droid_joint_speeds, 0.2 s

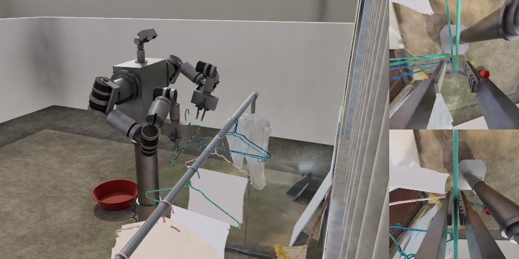R joints 158 -84 24 109 74 -110 5, 289 -208 1418, -1 11 -99, -100 0 1, 7. L joints -150 -103 155 -85 -71 111 3, 303 115 1482, -25 -8 -97, -97 7 24, 26. Camera 930 -1742 2125, -31 89 -34, 94 33 0

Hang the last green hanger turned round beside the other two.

[0.00, 0.00, 0.00, 0.00, 0.00, 0.00, 0.00, 1.00, 0.32, 0.09, 0.22, -0.22, 0.18, -0.15, -0.12, 0.66]
